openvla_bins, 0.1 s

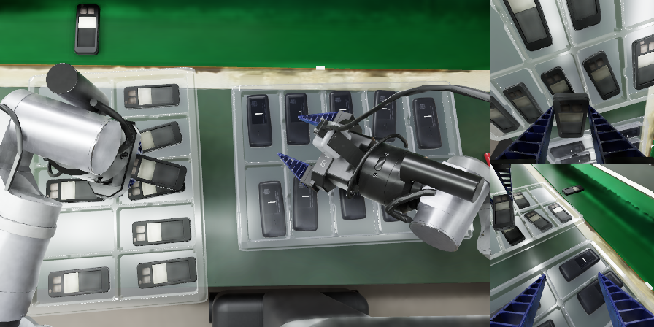R 83 -47 771, -75 -36 56, 49 -86 11, 74. L -193 5 767, 2 14 99, 22 -97 13, 47. Camera 862, 6 -19 -98

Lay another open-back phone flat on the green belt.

127 128 129 128 128 128 182 137 121 129 129 126 132 87
